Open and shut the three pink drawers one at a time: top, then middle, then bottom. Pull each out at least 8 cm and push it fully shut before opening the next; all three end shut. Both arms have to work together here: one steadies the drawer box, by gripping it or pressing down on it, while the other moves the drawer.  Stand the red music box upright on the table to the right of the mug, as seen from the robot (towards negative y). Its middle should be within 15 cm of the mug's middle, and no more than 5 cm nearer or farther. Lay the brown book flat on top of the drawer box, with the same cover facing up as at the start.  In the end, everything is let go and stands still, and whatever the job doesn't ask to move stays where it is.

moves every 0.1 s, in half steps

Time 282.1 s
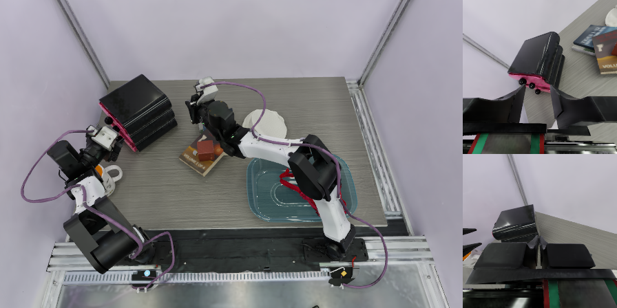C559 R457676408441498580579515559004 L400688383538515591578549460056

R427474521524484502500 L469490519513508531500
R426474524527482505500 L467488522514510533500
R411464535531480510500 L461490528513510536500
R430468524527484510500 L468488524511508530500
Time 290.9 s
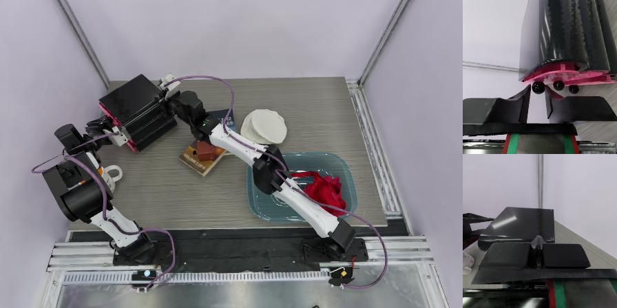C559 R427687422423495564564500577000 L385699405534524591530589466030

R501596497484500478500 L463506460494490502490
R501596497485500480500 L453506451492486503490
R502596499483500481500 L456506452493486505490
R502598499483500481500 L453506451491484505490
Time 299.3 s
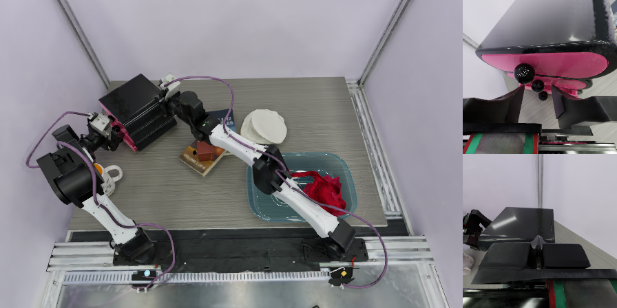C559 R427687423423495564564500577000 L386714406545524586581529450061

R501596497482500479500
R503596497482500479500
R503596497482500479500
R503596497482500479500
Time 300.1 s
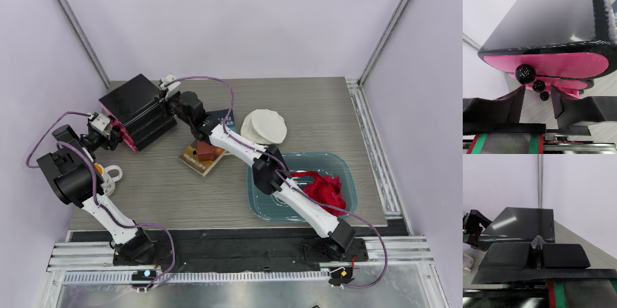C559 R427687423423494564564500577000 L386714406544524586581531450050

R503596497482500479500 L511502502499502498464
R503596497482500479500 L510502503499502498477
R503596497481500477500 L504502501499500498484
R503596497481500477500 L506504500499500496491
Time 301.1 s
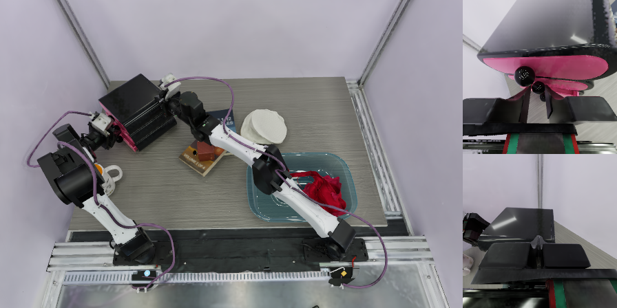C559 R427687423423494564564500577000 L386713406544525586581532450030

R503596497481500477500 L463506456484486514490
R504596499481500477500 L458506451483484517490
R504596499481500477500 L455508450481484519490
R504596499481500477500 L452508449481482519490
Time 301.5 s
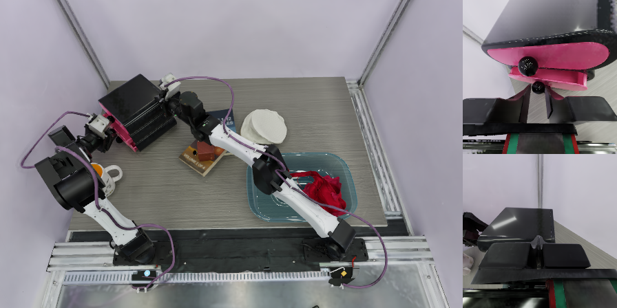C559 R427687423423494564564500577000 L383713402539532587581533452030

R503596497482500479500 L460508459484486516490
R503596497482500479500 L468506469488488513490
R503596497482500479500 L475506477491492510524
R503596497482500479500 L479506482493492509524
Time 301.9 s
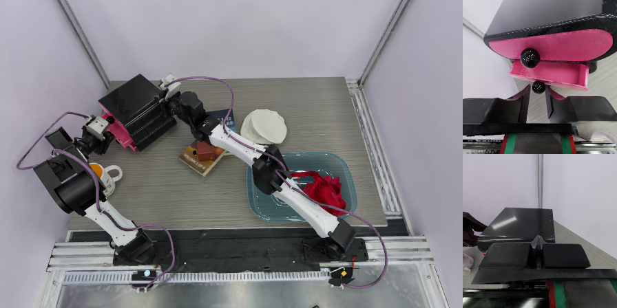C559 R427687423423494564564500577000 L380714399534536587581535453042

R503596497481500477500 L481504483494494506521
R503596497481500477500 L487498486496496506500
R504596499481500477500 L492496488
R504596499481500477500 L495490493
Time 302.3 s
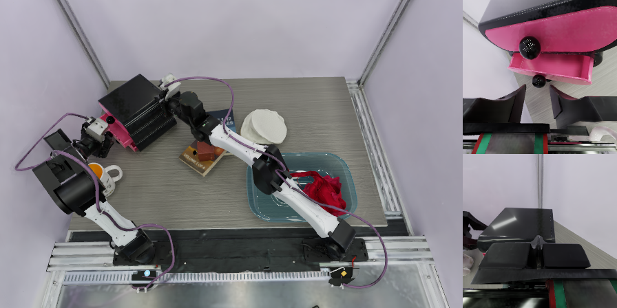C559 R427687423423494564564500577000 L378716397531540586582535454053

R503596497481500477500 L499488498
R503596497482500479500 L497468499502496499500
R503596497482500479500 L492450496502492499500
R503596497482500479500 L492444494499484496500
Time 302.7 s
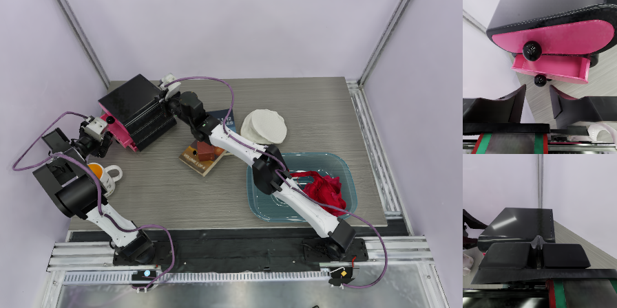C559 R427687423423494564564500577000 L378712396529540587582537455053

R503596497481500477500 L490442495493480492500
R503596497481500477500 L492458494485472482500
R503596497481500477500 L495476493476466474500
R503596497481500477500 L503490490470460468460
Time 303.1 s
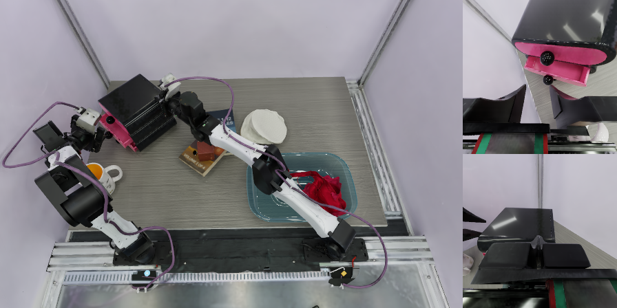C559 R427687423423494564564500577000 L375703395520543588588533464048

R503596497481500477500 L509492490469458466460
R504596499481500477500 L515490495469456466460
R504596499481500477500 L518490496469454466484
R503596497481500477500 L518494498469452466491
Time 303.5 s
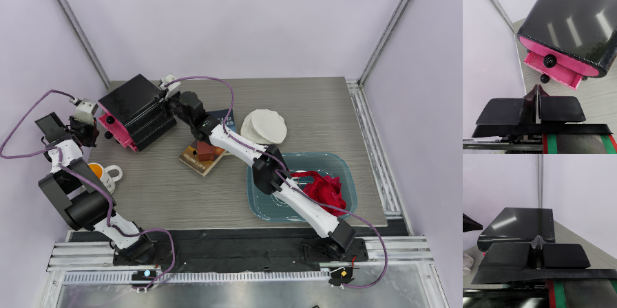C559 R427687423423494564564500577000 L377700394510553584596517478000

R503596497482500479500 L521498499470452468500
R503596497482500479500 L523502498470450468500
R503596497482500479500 L525504500470450468500
R503596497481500477500 L525504500472448469500
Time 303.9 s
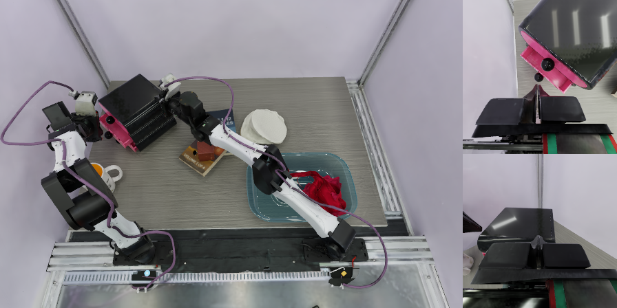C559 R427687423423494564564500577000 L381699394501564577600503497000

R503596497481500477500 L526506502472448469500
R503596497481500477500 L528512501470448470500
R503596497481500477500 L529518503470448470500
R503596497481500477500 L527526503471450472500
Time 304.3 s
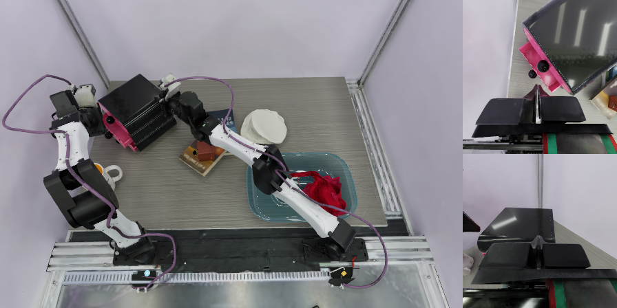C559 R427687423423494564564500577000 L386695394493571570598493517000

R504594499482500479500 L524540502472454474500
R504596499482500479500 L522544501472458476500
R504596499481500477500 L513538502479468482500
R503596497481500477500 L513532506482472485500
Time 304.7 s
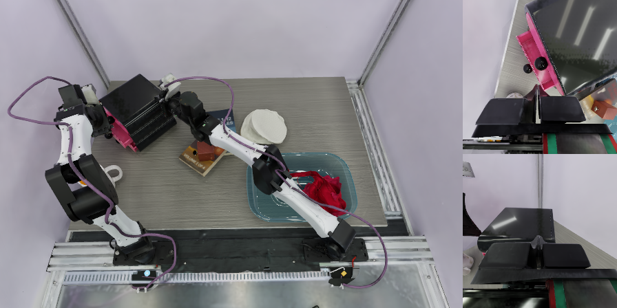C559 R427687423423494564564500577000 L389697394489579561593487534000

R503596497481500477500 L513530508485472486500
R503596497482500479500 L517532511485472486500
R503596497482500479500 L517532511485474486500
R503596497482500479500 L512530511488480489500
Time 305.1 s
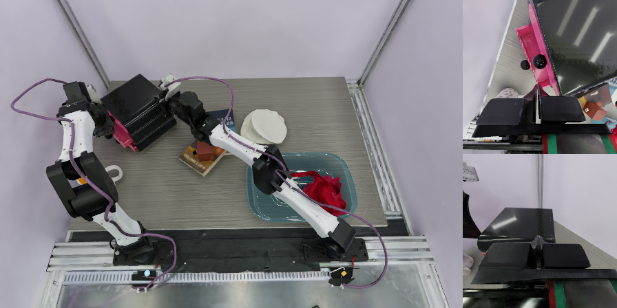C559 R427687423423494564564500577000 L392698394488582555589484544000

R503596497481500477500 L506528511491486493500
R504596499481500477500 L502524512494492496500
R503596497481500477500 L502524512495494498500
R503596497481500477500 L501522515497496497500
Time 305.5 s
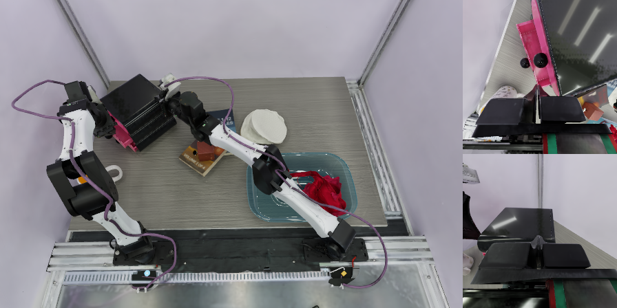C559 R427687423423494564564500577000 L392698393487584553587483547000

R503596497481500477500 L501522515497496497500
R503596497481500477500 L503520514
R504596499481500477500 L501512510
R503596497481500477500 L499502509
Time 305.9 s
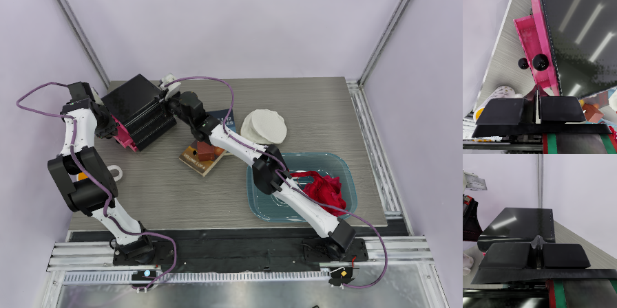C559 R427687423423494564564500577000 L393702394488586551586483548000

R504596499481500477500 L496494508
R503594497482500479500 L496494508
R504596499482500479500 L496494506
R503596497482500479500 L498496505
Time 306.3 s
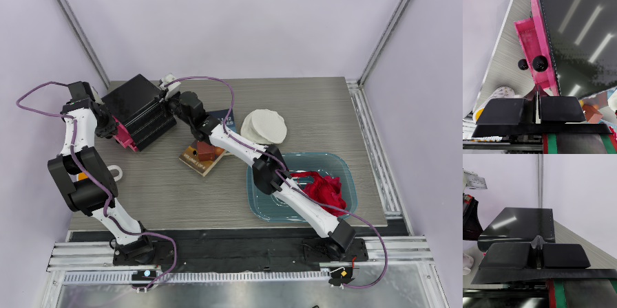C559 R427687423423494564564500577000 L392701395488585551586483548000

R503596497482500479500 L499496503
R503596497482500479500
R503596497481500477500
R503596497481500477500
R503596497481500477500 L504504501499498496500
R503596497481500477500 L510506503499496490500
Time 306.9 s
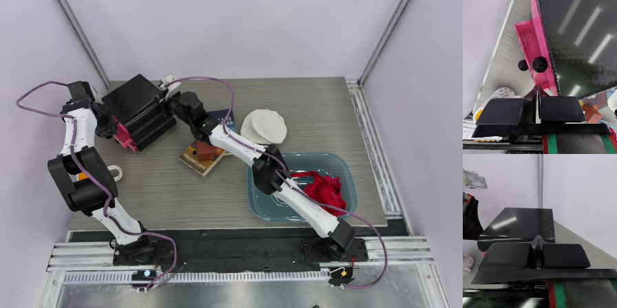C559 R427687423423494564564500577000 L392701395488584552586483549000

R503596497481500477500 L511510502497494486500
R503596497481500477500 L516514503496494482500
R504596499481500477500 L519522500495494479500
R504596499481500477500 L523524498494494477500
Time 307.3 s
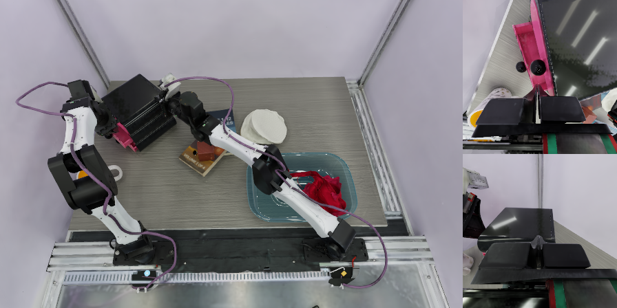C559 R427687423423494564564500577000 L393702397489585552583479551000

R504596499481500477500 L521520495493496481500
R503596497482500479500 L518514492493498486500
R503594497482500479500 L514510491494500489500
R503596497482500479500 L513510489495500491500
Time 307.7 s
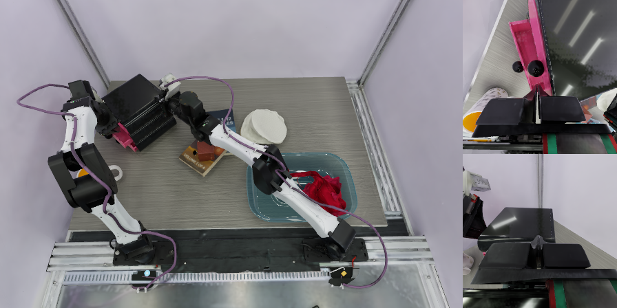C559 R427687423423494564564500577000 L394702398492585552582476552000

R503596497482500479500 L512512487493502492500
R503596497482500479500 L512512487493502492500
R503596497482500479500 L511512488493502492500
R503596497481500477500 L507510491494500494500
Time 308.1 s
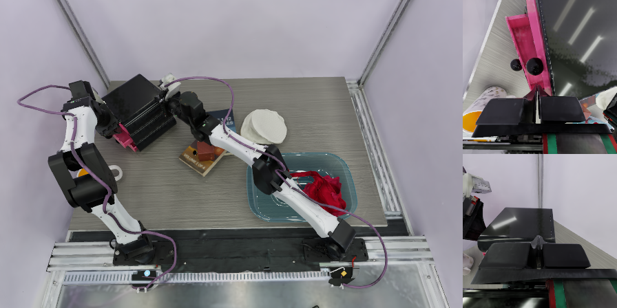C559 R427687423423494564564500577000 L395703397494586551581474552000

R503596497481500477500 L504508494
R503594497481500477500 L501502496
R504594499481500477500
R504596499481500477500 L496496501
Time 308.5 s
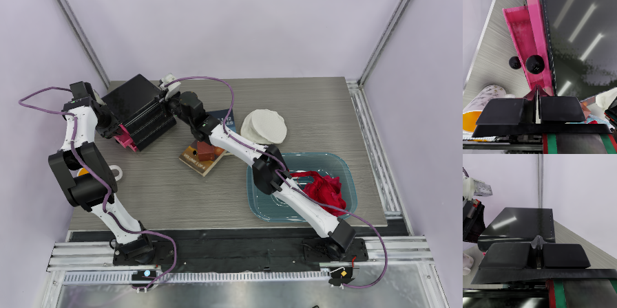C559 R427687423423495564564500577000 L396704396496587549581474553000

R503596497482500479500 L496496501
R503594497482500479500 L496496501
R503596497482500479500 L496498501
R503594497482500479500
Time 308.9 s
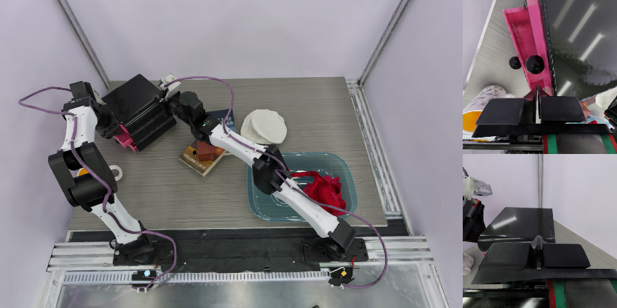C559 R427687422423495564564500577000 L396704396496587549581474553000

R503596497482500479500
R503596497482500479500
R504596499482500479500
R503596497482500479500
R503594497482500479500
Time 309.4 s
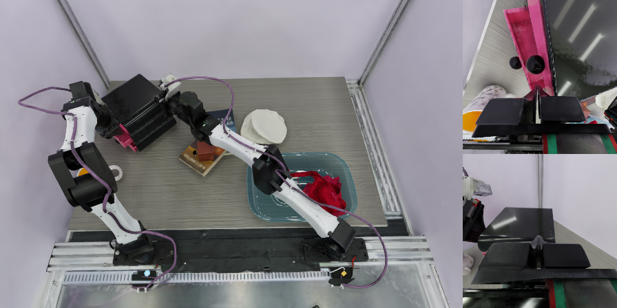C559 R427687423423494564564500577000 L395704396496587549581474553000

R503596497482500479500 L498510501
R503596497481500477500 L497524499
R504596499481500477500 L497538499
R503594497481500477500 L499550496
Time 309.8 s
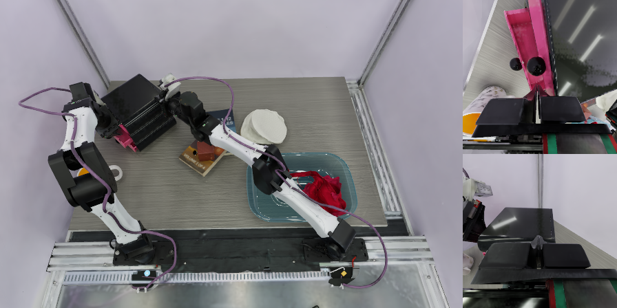C559 R427687423423494564564500577000 L395705396495587550581474553000

R503596497481500477500 L498546494
R503594497482500479500 L496536495
R504594499482500479500 L485524486501502502500
R503596497482500479500 L476520474497504503500
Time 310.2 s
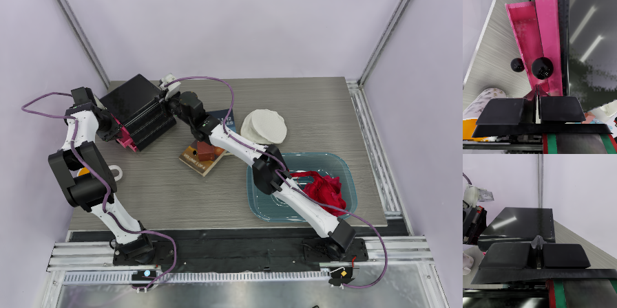C559 R427687423423494564564500577000 L394709395495587550580474554000

R503596497482500479500 L473518465491510505500
R503596497482500479500 L472514461488514508500
R503594497481500477500 L482514466486514509500
R503596497481500477500 L486514465482516508500
